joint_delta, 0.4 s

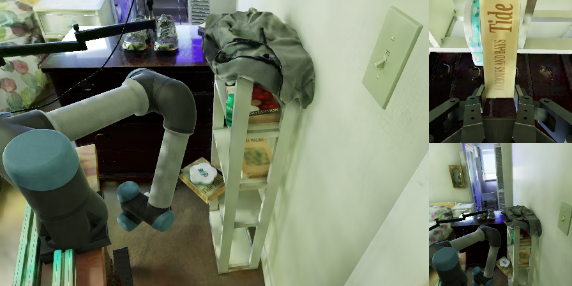R joints -145 10 109 -117 91 271, 323 378 -353, 84 55 -1, -1 1 -100, 38. Camera 162 -500 600, 26 71 -66, 94 -35 0

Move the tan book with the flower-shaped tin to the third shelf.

R463484440582645509463
